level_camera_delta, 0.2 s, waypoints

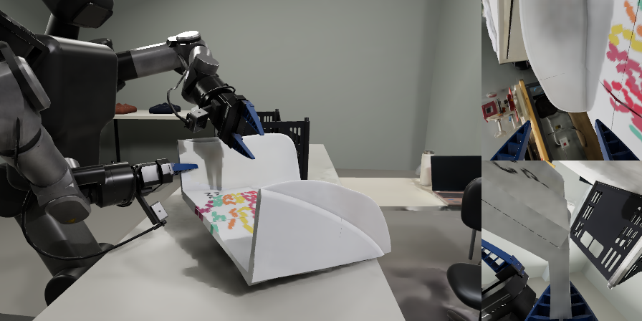R -115 195 826, 83 -3 55, -48 46 75, 2. L 31 126 753, 48 48 -73, -28 88 39, 60. Camera 337, 0 21 98, 100 0 0

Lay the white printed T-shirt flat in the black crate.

R501497499499500499498 L487482518503500502499
